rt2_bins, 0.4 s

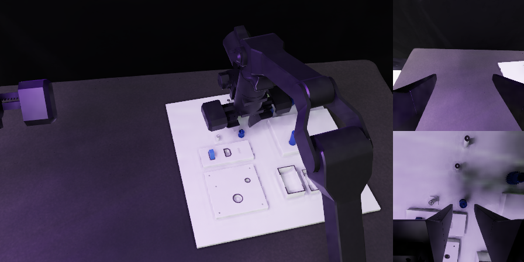R 455 -161 46, 14 3 -99, 20 -98 0, 34. L 348 254 287, 78 2 -62, 3 -100 0, 86. Camera -106 -10 735, 63 -5 -78, -10 -100 -1

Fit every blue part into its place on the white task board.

0 128 128 117 128 128 128 157 128 128 128 128 128 128 0
